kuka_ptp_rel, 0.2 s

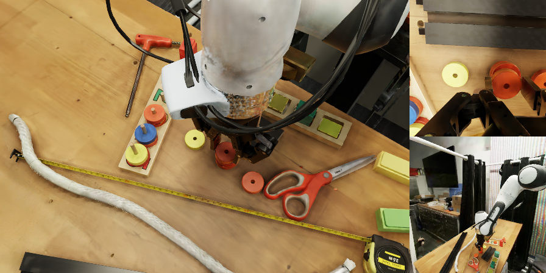R joints -14 37 16 -119 -22 154 5, 577 31 45, 0 -1 -100, -23 97 -1, 35. Camera 766 185 555, -31 -34 -89, -74 68 0

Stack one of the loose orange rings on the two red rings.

PTP_REL {A1 0.26, A2 0.63, A3 -0.29, A4 0.21, A5 -0.23, A6 0.43, A7 0.19}
GRIP(0.0)
